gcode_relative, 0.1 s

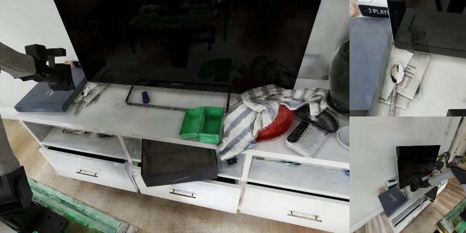R 450 299 140, 69 27 -67, 36 -93 -1, 25. Camera -27 -467 700, 60 37 -71, 42 -90 -11

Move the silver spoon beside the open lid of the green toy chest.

G91 G1 X4.5 Y7.2 Z-12.4 A0.0 B0.0 C0.4 S25.3
